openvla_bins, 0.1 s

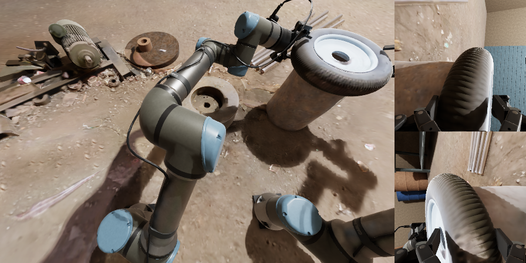R 719 -287 568, -71 -25 66, 39 64 66, 83. L 435 -356 606, 91 -2 42, 35 -49 -80, 84. Camera 772, -1 -44 -90

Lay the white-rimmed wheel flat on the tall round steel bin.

128 128 128 128 128 128 255 128 128 128 128 128 128 255
